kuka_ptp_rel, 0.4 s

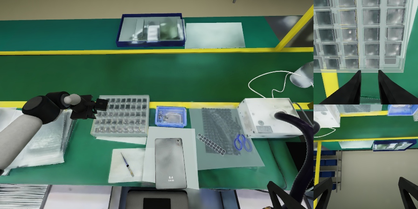R joints 52 71 127 -141 5 -67 -68, 279 -262 380, 79 -3 -61, 5 100 1, 89. L joints -45 45 -40 -79 -18 14 -78, 538 275 105, 2 -13 -99, -100 0 -2, 22. Camera 298 -26 652, 47 3 -88, 1 -100 -3

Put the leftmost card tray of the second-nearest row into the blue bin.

L: PTP_REL {A1 0.77, A2 -1.05, A3 -0.09, A4 2.32, A5 -2.25, A6 -0.79, A7 0.53}
L: GRIP(21.6)
